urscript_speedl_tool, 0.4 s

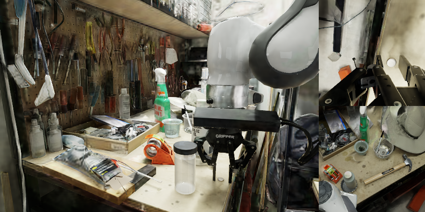R 144 251 429, 0 100 -1, -95 0 30, 31. Camera 264, 0 18 98, 100 2 0

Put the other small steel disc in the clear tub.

speedl(in_tool([0.000, 0.001, -0.002, 0.00, 0.00, 0.00]), a=5)
rq_move(162)
